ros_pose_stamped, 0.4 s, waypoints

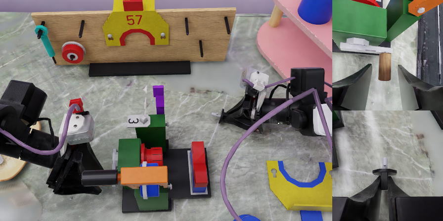R 386 -152 35, 27 90 -35, 96 -27 4, 10. L 206 131 108, -12 -87 -48, -94 -5 33, 44. Camera 5 -10 706, 51 1 -86, 1 -100 -1
right_pose: {position: {x: 0.3864, y: -0.1516, z: 0.0346}, orientation: {x: -0.648, y: -0.505, z: -0.464, w: 0.331}}
right_gripper: {position: 0.0097}
left_pose: {position: {x: 0.2055, y: 0.1307, z: 0.1079}, orientation: {x: 0.678, y: -0.528, z: 0.255, w: 0.444}}
left_gripper: {position: 0.0437}

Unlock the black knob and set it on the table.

right_pose: {position: {x: 0.3853, y: -0.1502, z: 0.0263}, orientation: {x: -0.650, y: -0.501, z: -0.455, w: 0.347}}
right_gripper: {position: 0.0000}
left_pose: {position: {x: 0.2055, y: 0.1307, z: 0.1079}, orientation: {x: 0.678, y: -0.528, z: 0.254, w: 0.443}}
left_gripper: {position: 0.0435}
